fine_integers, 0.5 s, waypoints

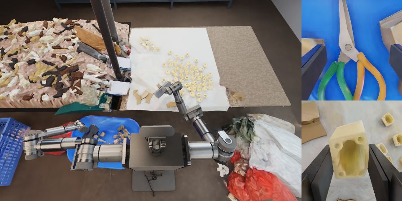R 546 -63 424, 58 12 -81, 57 -77 29, 25. L 218 532 89, -17 -22 -96, -90 44 6, 52. Camera -151 29 1518, 47 -1 -88, -2 -100 0
54622,-6337,42392,27138,10271,9354,2467,21777,53180,8852,15339,-24323,1441,5194

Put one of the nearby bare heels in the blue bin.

48315,4388,47223,28376,11635,12388,1282,21777,53204,8860,15340,-24326,1435,5224
